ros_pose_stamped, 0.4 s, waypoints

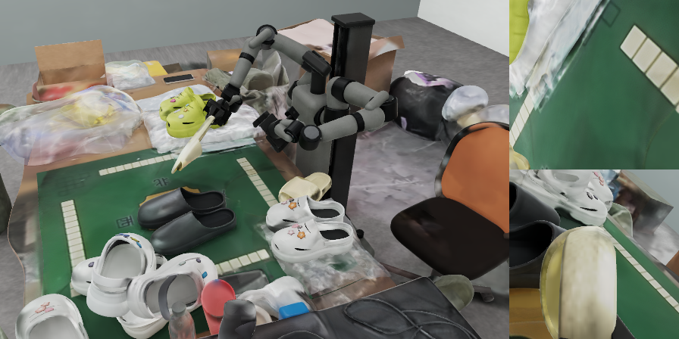R 449 33 201, 65 76 -5, 68 -54 50, 7. L 288 197 205, 14 -79 -60, -52 46 -72, 89. Camera 798 1497 1013, -28 -78 -56, -94 34 0
right_pose: {position: {x: 0.4494, y: 0.0325, z: 0.2006}, orientation: {x: -0.559, y: -0.464, z: -0.678, w: 0.116}}
right_gripper: {position: 0.0071}
left_pose: {position: {x: 0.2883, y: 0.1974, z: 0.2052}, orientation: {x: 0.272, y: -0.853, z: 0.442, w: 0.060}}
left_gripper: {position: 0.0892}

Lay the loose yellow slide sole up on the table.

right_pose: {position: {x: 0.4380, y: 0.0144, z: 0.1758}, orientation: {x: -0.504, y: -0.592, z: -0.626, w: -0.061}}
right_gripper: {position: 0.0000}
left_pose: {position: {x: 0.1822, y: 0.2500, z: 0.1569}, orientation: {x: 0.264, y: -0.934, z: 0.222, w: 0.091}}
left_gripper: {position: 0.0900}
